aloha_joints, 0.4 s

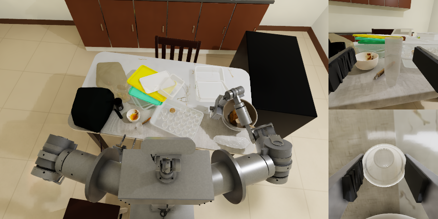R joints 136 -55 -113 -76 41 110 -49, 512 -382 35, 3 10 -99, 97 -26 0, 41. L joints 82 61 10 -96 85 96 -108, 268 233 129, 95 -30 6, -31 -95 1, 72. Camera -197 24 1382, 48 -1 -87, 1 -100 2
[1.432, 1.059, 0.173, -1.678, 1.491, 1.681, -1.877, 0.75, 2.367, -0.955, -1.964, -1.320, 0.723, 1.913, -0.852, 0.43]

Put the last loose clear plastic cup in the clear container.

[1.432, 1.059, 0.173, -1.678, 1.491, 1.681, -1.877, 0.74, 2.401, -0.954, -1.951, -1.356, 0.732, 1.983, -0.837, 0.39]
